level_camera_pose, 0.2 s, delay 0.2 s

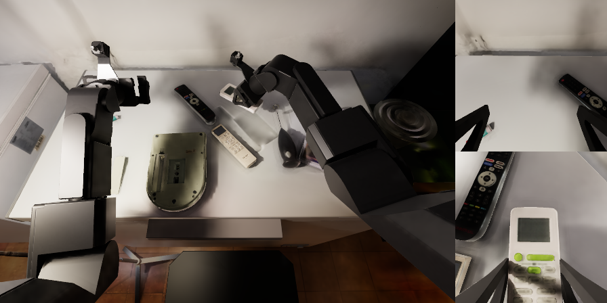R 44 467 478, -46 82 34, 59 0 80, 53. L -269 385 435, -1 50 86, 100 1 0, 99. Base. Camera 530, 0 86 51, 100 0 0
R511617370454582534559500580053 L433596359499550586600501500099 B500500500

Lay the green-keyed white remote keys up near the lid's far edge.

R511616370453581535559499580040
